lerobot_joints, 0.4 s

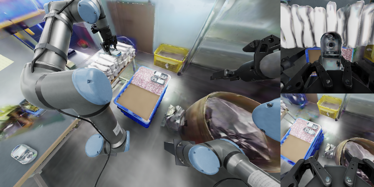R joints -73 -54 -113 -77 82 15, 371 -368 418, 47 0 -88, -1 -100 -1, 87. L joints -78 -112 -56 -103 90 -54, 653 307 385, 0 0 -100, 90 -43 0, 66. Camera 66 -1 761, 49 11 -87, 10 -99 -7
{"right_j1.pos": -73.1, "right_j2.pos": -53.8, "right_j3.pos": -112.6, "right_j4.pos": -76.6, "right_j5.pos": 82.2, "right_j6.pos": 14.8, "right_grip.pos": 99, "left_j1.pos": -78.0, "left_j2.pos": -111.7, "left_j3.pos": -55.6, "left_j4.pos": -102.8, "left_j5.pos": 90.4, "left_j6.pos": -53.6, "left_grip.pos": 76}

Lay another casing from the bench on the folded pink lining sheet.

{"right_j1.pos": -73.1, "right_j2.pos": -53.8, "right_j3.pos": -112.6, "right_j4.pos": -76.6, "right_j5.pos": 82.2, "right_j6.pos": 14.8, "right_grip.pos": 100, "left_j1.pos": -89.8, "left_j2.pos": -122.8, "left_j3.pos": -47.6, "left_j4.pos": -99.8, "left_j5.pos": 90.3, "left_j6.pos": -65.4, "left_grip.pos": 61}
